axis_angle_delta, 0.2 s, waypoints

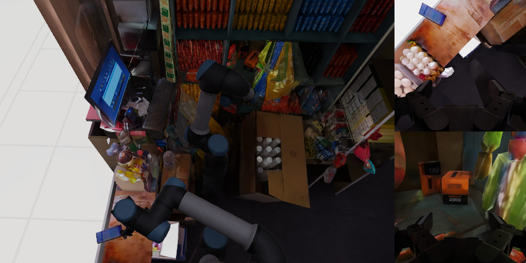R -161 -831 459, -43 -88 -19, -90 44 0, 85. L 337 237 658, 2 -1 -100, -65 -76 -1, 85. Camera 77 434 1805, 3 -51 -86, -100 -7 0

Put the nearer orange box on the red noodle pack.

right position: -3.8 -10.7 -0.7; rotation: -0.63 0.26 -0.73 3.3; gripper: 8.5
